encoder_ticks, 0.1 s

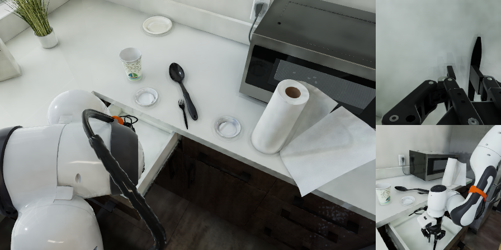R joints 25 32 17 -125 -23 155 -68, 390 382 -126, 0 0 -100, -79 -61 0, 27. Camera 149 -121 799, 50 31 -81, 53 -85 0
2331,2415,2242,624,1784,3817,1279,27

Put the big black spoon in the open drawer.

2300,2338,2284,599,1828,3766,1265,27
